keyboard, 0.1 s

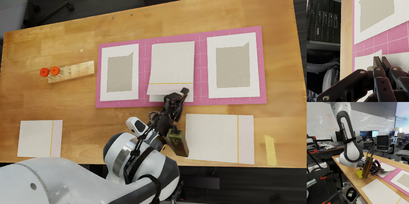R -73 650 132, 49 37 79, 1 90 -43, 2. Camera 706, -26 95 16, 97 26 0

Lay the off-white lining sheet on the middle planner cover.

> x2
